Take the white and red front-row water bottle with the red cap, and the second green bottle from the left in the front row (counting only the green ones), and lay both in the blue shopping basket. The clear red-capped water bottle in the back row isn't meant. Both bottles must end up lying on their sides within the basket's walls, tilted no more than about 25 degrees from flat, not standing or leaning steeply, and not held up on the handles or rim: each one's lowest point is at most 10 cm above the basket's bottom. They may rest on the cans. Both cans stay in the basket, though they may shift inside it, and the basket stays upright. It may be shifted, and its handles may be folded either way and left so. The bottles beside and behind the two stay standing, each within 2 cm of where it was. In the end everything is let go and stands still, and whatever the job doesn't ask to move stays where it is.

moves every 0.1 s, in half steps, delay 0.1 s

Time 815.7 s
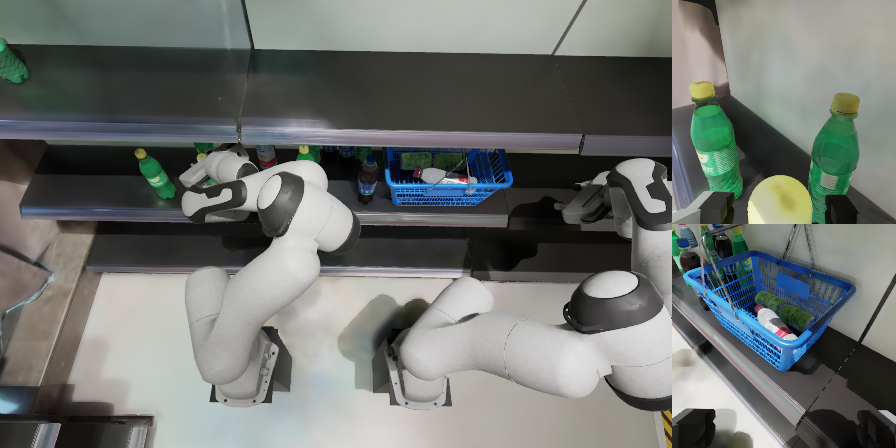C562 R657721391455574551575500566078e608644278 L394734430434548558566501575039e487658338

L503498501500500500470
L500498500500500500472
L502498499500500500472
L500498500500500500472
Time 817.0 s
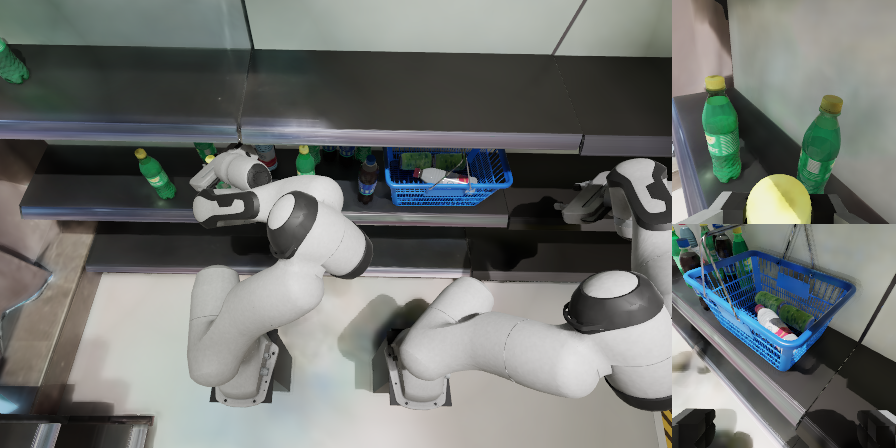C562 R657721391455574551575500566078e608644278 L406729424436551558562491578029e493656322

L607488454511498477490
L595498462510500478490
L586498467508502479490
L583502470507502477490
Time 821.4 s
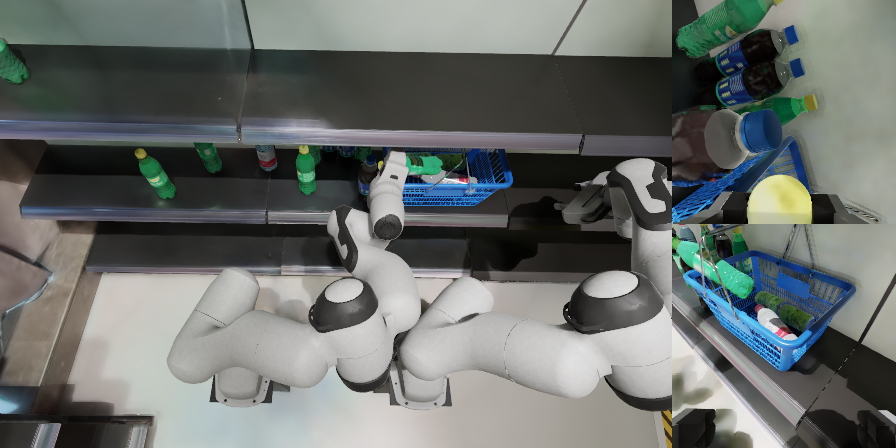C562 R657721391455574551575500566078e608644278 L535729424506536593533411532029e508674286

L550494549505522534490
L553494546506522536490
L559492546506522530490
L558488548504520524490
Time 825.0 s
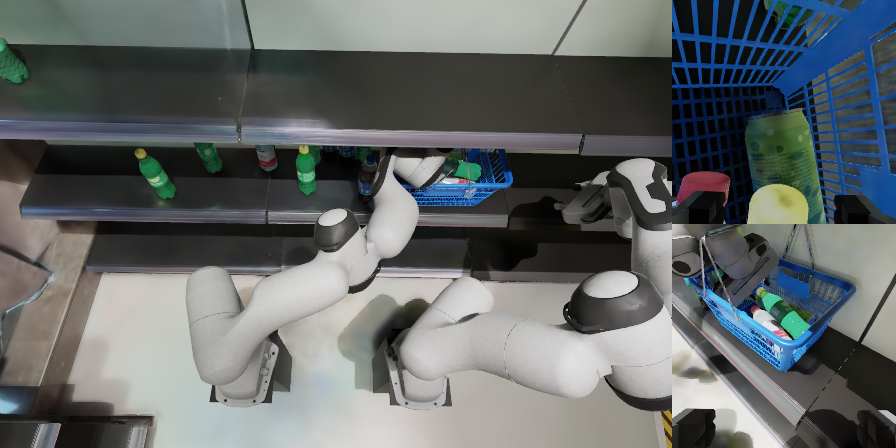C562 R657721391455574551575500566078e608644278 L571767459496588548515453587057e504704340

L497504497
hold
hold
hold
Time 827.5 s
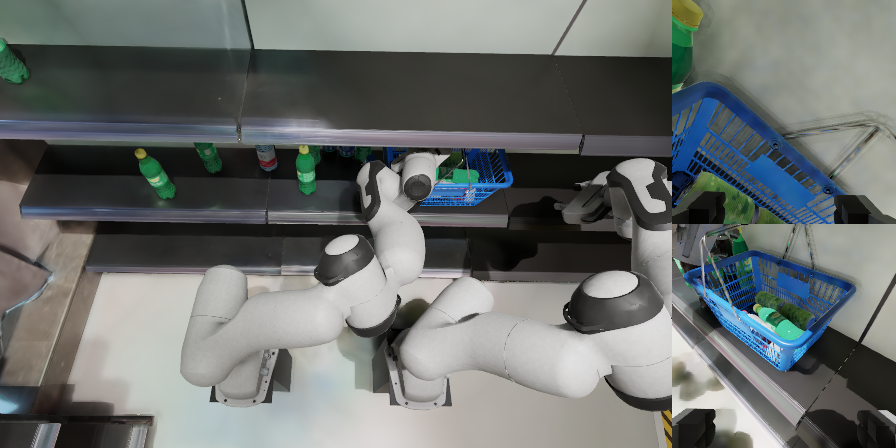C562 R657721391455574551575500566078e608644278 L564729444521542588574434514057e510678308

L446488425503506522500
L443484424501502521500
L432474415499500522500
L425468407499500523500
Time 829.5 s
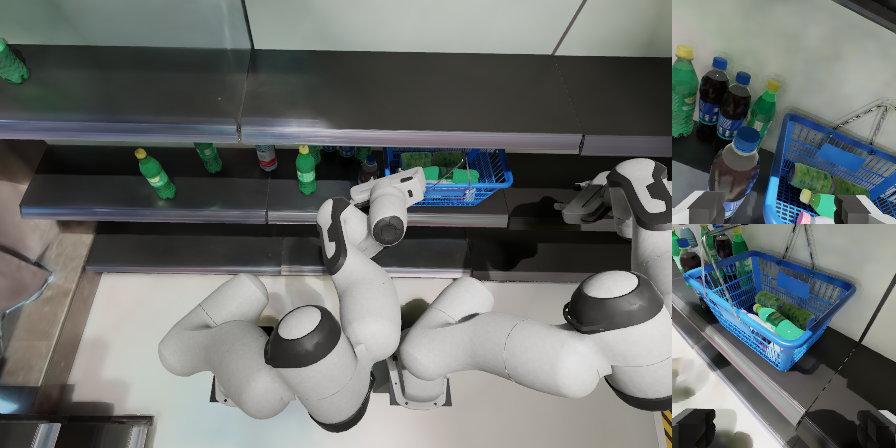C562 R657721391455574551575500566078e608644278 L534718407510548587592463510057e494658269

hold
hold
hold
hold
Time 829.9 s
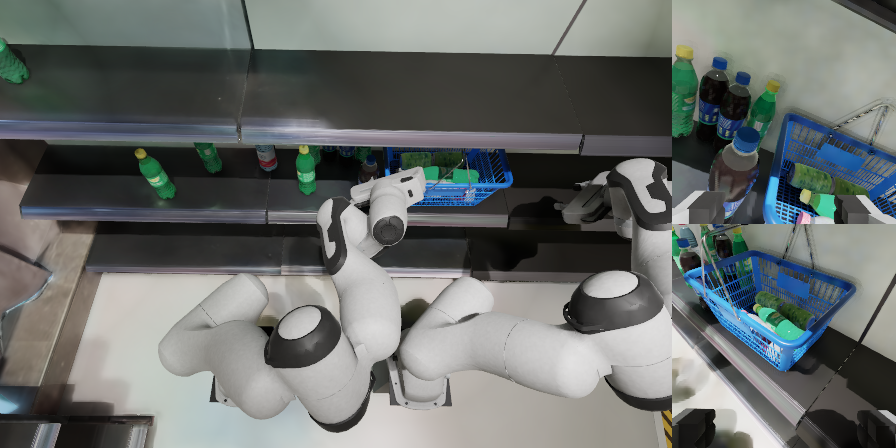C562 R657721391455574551575500566078e608644278 L534718407510548587592463510057e494659269

hold
hold
hold
hold
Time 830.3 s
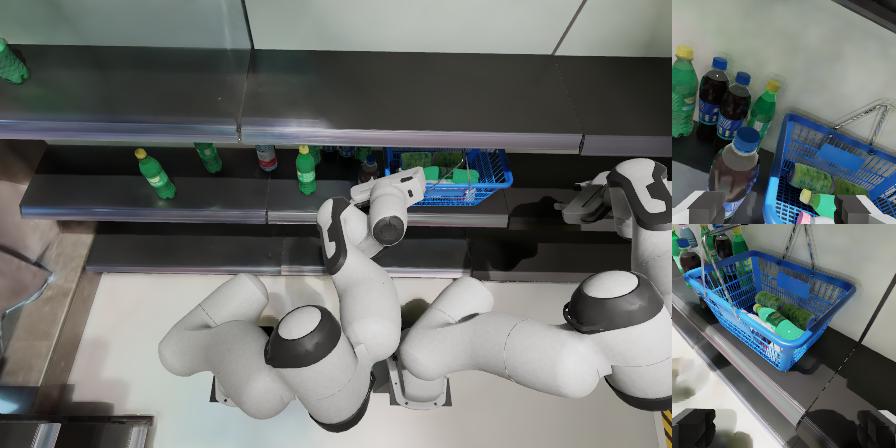C562 R657721391455574551575500566078e608644278 L534718407510548587592463510057e494659269

hold
hold
hold
hold
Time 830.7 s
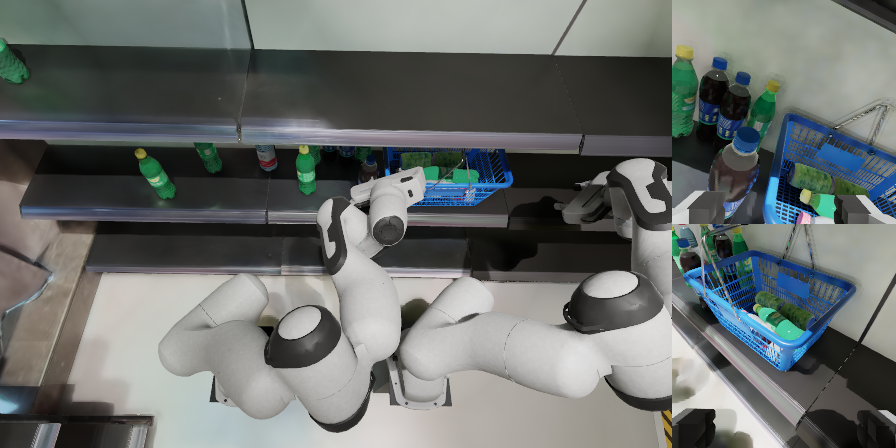C562 R657721391455574551575500566078e608644278 L534718407510548587592463510057e494659269

done
